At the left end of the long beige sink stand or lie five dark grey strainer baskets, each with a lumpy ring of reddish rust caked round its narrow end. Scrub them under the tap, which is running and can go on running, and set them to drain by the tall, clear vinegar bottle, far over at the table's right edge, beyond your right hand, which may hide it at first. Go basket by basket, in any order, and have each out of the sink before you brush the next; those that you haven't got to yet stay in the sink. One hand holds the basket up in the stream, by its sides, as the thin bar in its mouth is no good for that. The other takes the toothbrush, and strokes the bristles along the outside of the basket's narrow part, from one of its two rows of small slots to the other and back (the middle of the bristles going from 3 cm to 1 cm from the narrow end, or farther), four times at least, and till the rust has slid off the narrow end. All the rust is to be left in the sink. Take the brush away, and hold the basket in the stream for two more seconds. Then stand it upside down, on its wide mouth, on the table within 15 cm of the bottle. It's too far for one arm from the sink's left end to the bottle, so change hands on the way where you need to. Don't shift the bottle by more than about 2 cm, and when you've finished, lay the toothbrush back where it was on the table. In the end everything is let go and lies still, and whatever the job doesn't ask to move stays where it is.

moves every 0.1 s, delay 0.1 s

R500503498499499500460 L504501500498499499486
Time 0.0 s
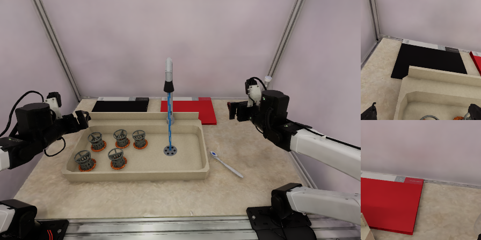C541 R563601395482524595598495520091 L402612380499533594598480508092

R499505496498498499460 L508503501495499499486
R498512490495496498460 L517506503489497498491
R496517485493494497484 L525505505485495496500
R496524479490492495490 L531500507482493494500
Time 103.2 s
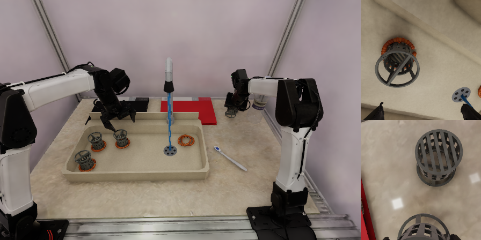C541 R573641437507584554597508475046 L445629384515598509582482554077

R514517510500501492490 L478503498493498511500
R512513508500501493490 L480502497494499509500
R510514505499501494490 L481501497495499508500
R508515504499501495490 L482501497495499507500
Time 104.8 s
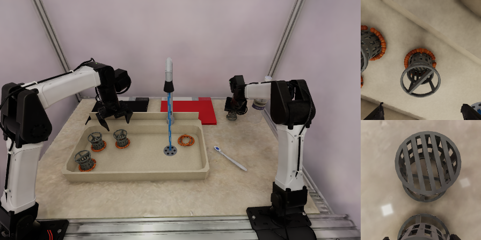C541 R577649441514582555596501474046 L438630385501600501582499557077

R501502497
R501502497
R500502497
R500502497
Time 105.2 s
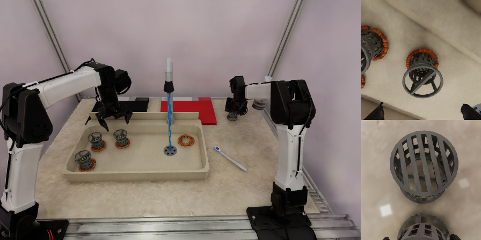C541 R577649441515582556596500474046 L438630385500600500582500557077

R500502497
R500502497
R500502497
R500502497
R500502497
R500502497
R500502497
R500502497
R500502497
R500502497
R500502497
R500502497
R500502497499500500523
R500502497499500500523
R500502497498500500522
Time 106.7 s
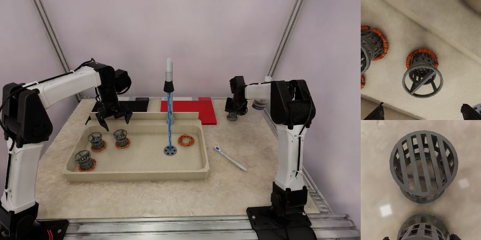C541 R578650440515583554596499474057 L438630385500600500582500557077

R499492507
R497486514507500501500
R497485516507500501500
R497478514507500501500
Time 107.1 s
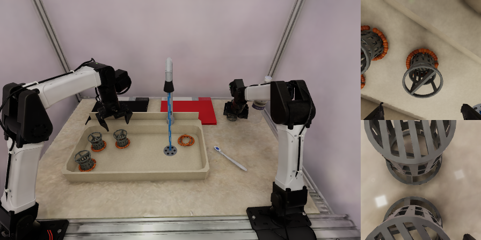C541 R578653436516586549596497474068 L438630385500600500582500557077

R496473511507500501500
R495462501505500501500
R494452491503499501500
R492448478504495501500
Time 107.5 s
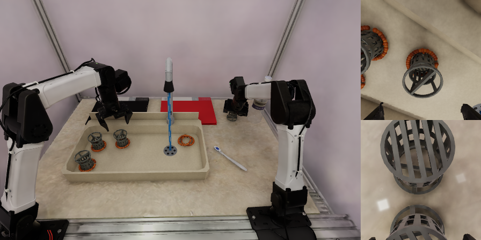C541 R578650438516584551597498474068 L438630385500600500582500557077

R490447468505490501500
R486466457504485501500
R483490450501480501500
R482506458499481501500
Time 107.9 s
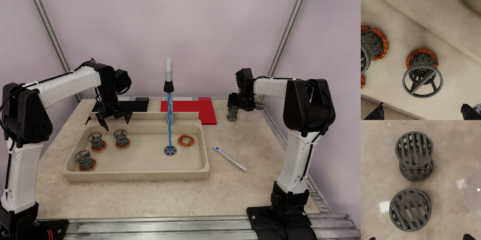C541 R578635429512582556598499480068 L438630385500600500582500557077

R480509461500479501469
R479504464503478502469
R479499467505479502480
R479497466506479502500
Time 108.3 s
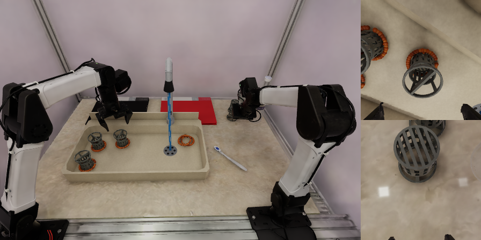C541 R576640415503585553600498497037 L438630385500600500582500557077

R478497466506478503500
R479501466504479502500
R479502463504478502500
R479503462504478502500
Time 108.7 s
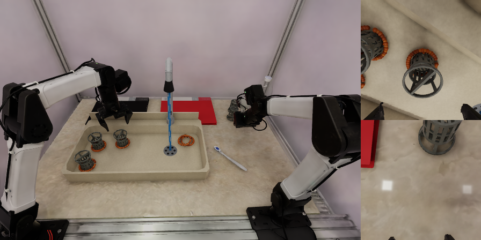C541 R573640404493583555599499514037 L438630385500600500582500557077

R480505464503479503500
R480505462503478503500
R479505461503477503500
R481506461503479502500
